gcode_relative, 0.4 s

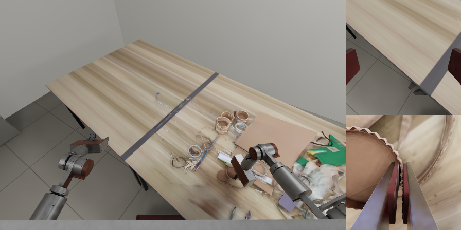R 402 -371 51, -3 0 -100, -97 -26 3, 3. L 558 421 240, 75 1 -66, 2 -100 1, 84. Base. Camera 65 1 1042, 64 0 -77, 0 -100 -1

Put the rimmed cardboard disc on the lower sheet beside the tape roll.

T1 G91 G1 X72.3 Y-64.2 Z4.7 A-0.2 B-1.4 C-14.7 S0.0
